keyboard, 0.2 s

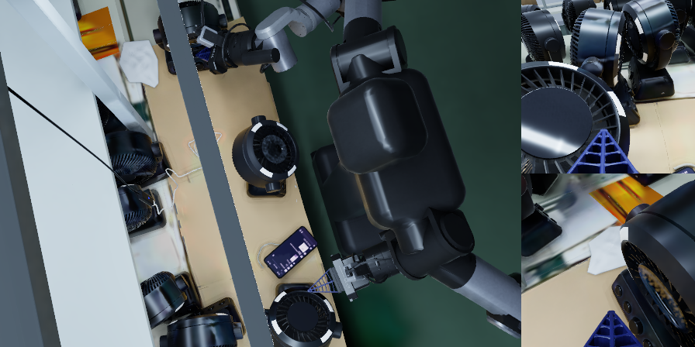R -175 1367 595, -80 58 17, 23 3 97, 0. L 130 1361 -51, -92 15 -37, -35 13 93, 0. Camera 1586, 0 98 18, 100 0 0

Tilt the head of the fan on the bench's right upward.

R> a3 r11 w21 i2 e2 j1
